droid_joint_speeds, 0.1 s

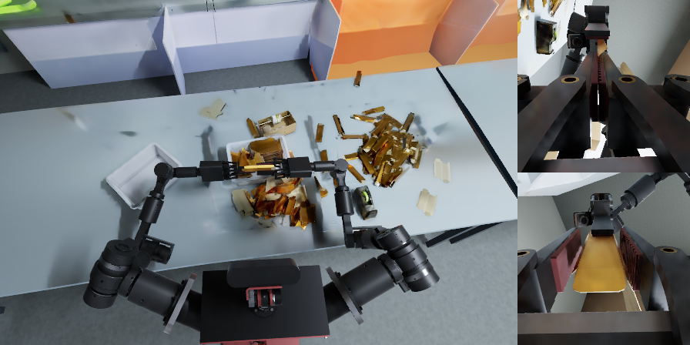R joints -73 93 117 -83 98 92 113, 475 -19 250, -1 100 1, -96 -1 26, 38. L joints 52 94 -98 -77 -91 70 -36, 473 15 251, 0 -100 0, 27 0 96, 0. Camera -120 15 1313, 48 -2 -88, -5 -100 0

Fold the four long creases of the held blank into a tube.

[0.04, -0.04, -0.01, 0.03, 0.00, 0.03, 0.02, 0.56, 0.00, 0.00, 0.00, 0.00, 0.00, 0.00, 0.00, 1.00]
